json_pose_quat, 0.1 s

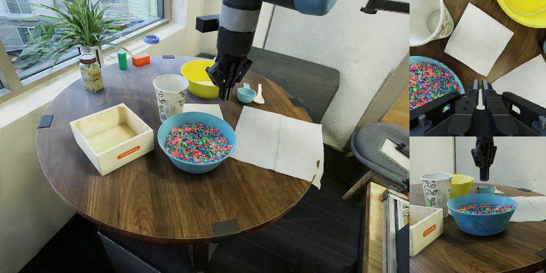R 617 43 116, 0 0 -100, -35 -94 0, 5. Camera 428 516 417, 32 -67 -66, -86 -51 10
{"arm": {"position": [0.617, 0.043, 0.116], "rotation": [0.001, -0.984, 0.178, -0.001], "gripper": 0.005}}

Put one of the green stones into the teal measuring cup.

{"arm": {"position": [0.610, -0.063, 0.112], "rotation": [0.001, -0.996, 0.092, 0.000], "gripper": 0.000}}
